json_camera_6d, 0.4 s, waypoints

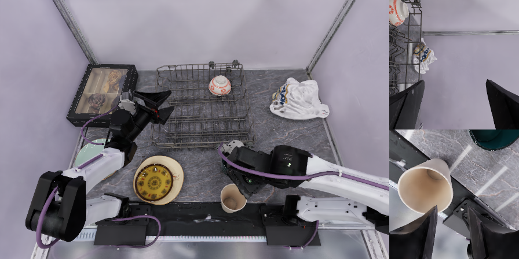R 165 180 676, -19 27 94, 77 -56 32, 42. L -95 -102 754, 53 -75 40, -3 -49 -87, 84. Camera 853, -3 -49 -87
{"right": {"position": [0.165, 0.180, 0.676], "rotation": [-0.612, -0.784, 0.104, 0.768, -0.556, 0.318], "gripper": 0.042}, "left": {"position": [-0.095, -0.102, 0.754], "rotation": [-0.850, -0.446, 0.280, -0.029, -0.491, -0.871], "gripper": 0.084}}

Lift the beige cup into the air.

{"right": {"position": [0.164, 0.203, 0.716], "rotation": [-0.606, -0.791, 0.084, 0.768, -0.553, 0.324], "gripper": 0.027}, "left": {"position": [-0.095, -0.102, 0.753], "rotation": [-0.850, -0.447, 0.279, -0.030, -0.489, -0.872], "gripper": 0.085}}
